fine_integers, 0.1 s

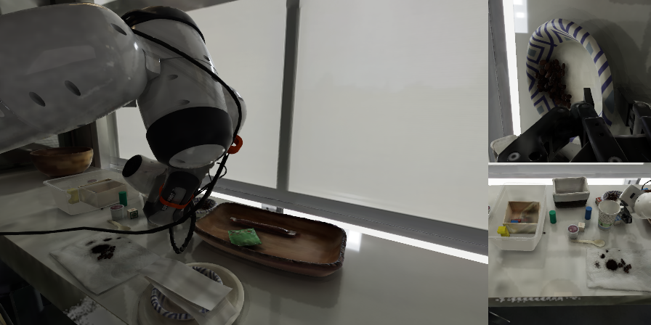R 625 139 28, 72 9 -69, -68 -10 -72, 29. Camera -7 -459 421, 84 49 -22, 50 -86 2
62461,13924,2799,-18420,16077,-6951,2928

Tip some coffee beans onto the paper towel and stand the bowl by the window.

62369,13842,2823,-18503,16109,-6964,2908
